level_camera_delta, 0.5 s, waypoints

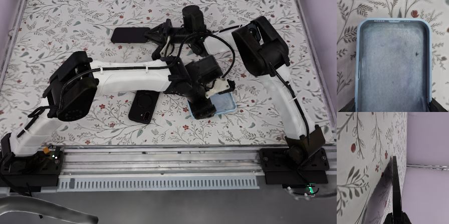R -60 757 655, -95 24 21, -24 -97 5, 8. L 137 763 375, 46 89 5, 24 -7 -97, 75. Camera 798, 2 91 42, 100 -2 0

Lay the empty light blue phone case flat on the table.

R501504500498501498492 L502518521508495500486
